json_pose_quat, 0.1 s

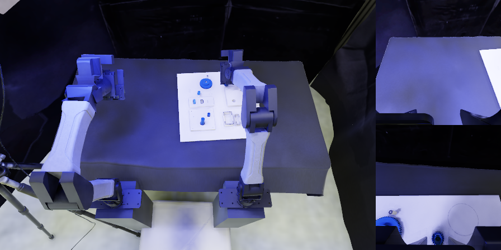R 546 -224 34, 67 2 -74, 4 -100 1, 35. L 340 247 227, 74 0 -67, -2 -100 -2, 73. Camera -162 -27 917, 47 0 -88, -1 -100 0
{"right": {"position": [0.546, -0.224, 0.034], "rotation": [0.004, -0.932, -0.021, -0.361], "gripper": 0.035}, "left": {"position": [0.340, 0.247, 0.227], "rotation": [0.003, -0.914, 0.012, -0.405], "gripper": 0.073}}

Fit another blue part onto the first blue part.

{"right": {"position": [0.548, -0.223, 0.033], "rotation": [0.004, -0.933, -0.021, -0.360]}, "left": {"rotation": [0.003, -0.915, 0.013, -0.404]}}
